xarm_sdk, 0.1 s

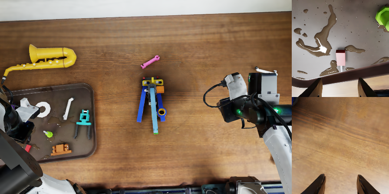R 273 -227 163, 44 16 -88, 28 -96 -4, 35. L 205 446 79, -22 12 -97, -31 -95 -5, 39. Camera 27 35 890, 36 -1 -93, -4 -100 0
right.set_servo_cartesian([272.6, -226.7, 162.7, -177.5, -27.9, 15.0])
right.set_gripper_position(320)
left.set_servo_cartesian([205.2, 446.4, 79.1, -177.1, 14.2, -17.7])
left.set_gripper_position(355)

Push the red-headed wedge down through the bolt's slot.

right.set_servo_cartesian([273.8, -228.6, 174.0, -179.7, -29.3, 15.3])
right.set_gripper_position(319)
left.set_servo_cartesian([202.2, 445.9, 70.4, -178.4, 15.4, -18.0])
left.set_gripper_position(359)
